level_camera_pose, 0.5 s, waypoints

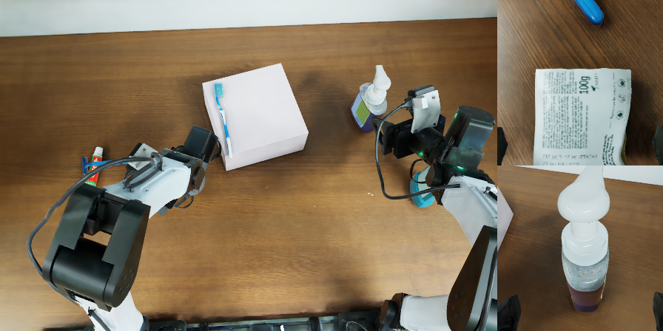R 306 768 406, -31 51 80, 94 2 35, 86. L -199 879 301, -50 83 27, 48 1 87, 91. Camera 899, 0 93 36, 100 0 0
R577692351469551580594502535086 L450720325450583527548501587091

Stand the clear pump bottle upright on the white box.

R572700363475552582596502529086 L450715326449581529548498588011
